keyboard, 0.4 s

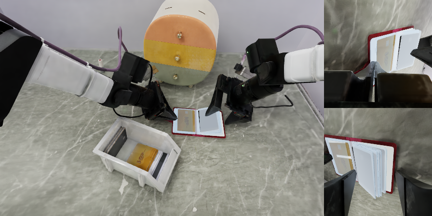R 183 470 390, -36 85 37, 90 42 -9, 69. L 46 485 400, 72 62 33, 66 -75 -3, 0. Camera 501, 2 75 66, 100 -3 0

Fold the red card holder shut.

R> a7 r8 k1
